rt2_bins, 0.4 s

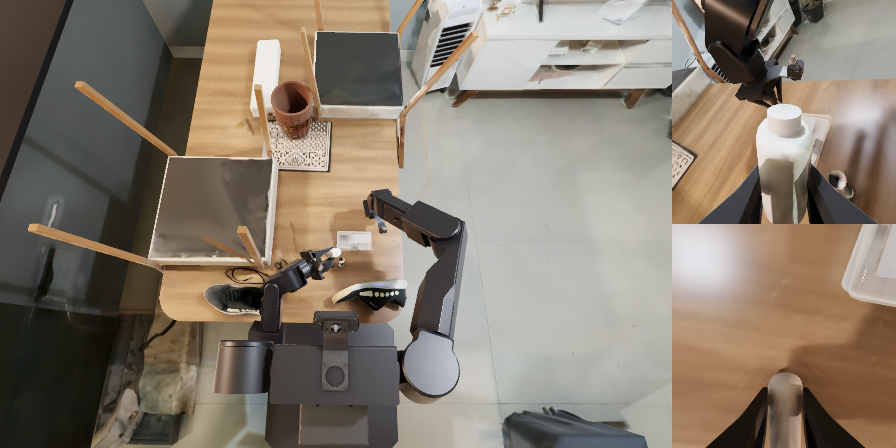R 536 -155 26, 1 0 -100, -16 99 0, 23. L 342 13 176, 59 -73 -35, -79 -42 -44, 26. Camera 50 6 1293, 33 -1 -94, 1 -100 1

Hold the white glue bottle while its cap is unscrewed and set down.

0 128 129 129 129 129 129 148 128 128 128 128 128 128 199
